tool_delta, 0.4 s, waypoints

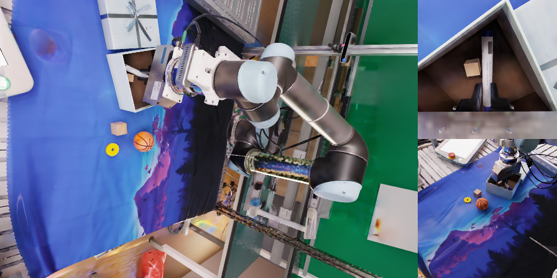R 408 550 -40, 1 100 0, 42 0 91, 14. Camera 579, 75 58 -33, 61 -79 0

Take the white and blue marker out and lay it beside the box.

R514494382500500500491
